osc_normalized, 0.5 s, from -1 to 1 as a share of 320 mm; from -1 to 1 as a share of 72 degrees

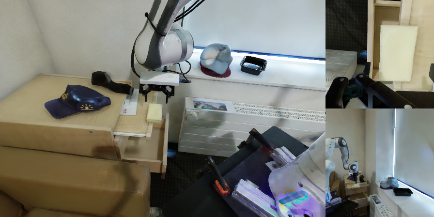R 535 102 42, -1 1 -100, 58 81 0, 88. Camera 66 411 477, 62 -45 -64, -55 -83 7

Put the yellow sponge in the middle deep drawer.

[0.000, 0.000, -0.010, 0.000, 0.000, 0.000, -0.97]
